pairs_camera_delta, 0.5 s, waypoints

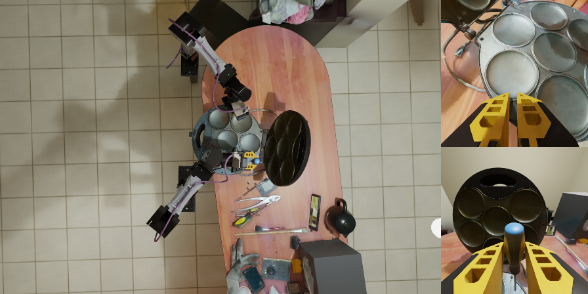R 135 57 1740, 99 5 11, -5 100 -4, 25. L 78 -153 1905, 20 63 75, -92 38 -8, 7. Camera 1990, 3 -1 -100

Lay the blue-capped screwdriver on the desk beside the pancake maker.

R: position x=-24 y=-55 z=-25 rotation rx=+4.6 ry=+1.4 rz=-28.3 grip=-25 | L: position x=+2 y=+15 z=-70 rotation rx=-16.4 ry=+5.0 rz=+7.0 grip=+18
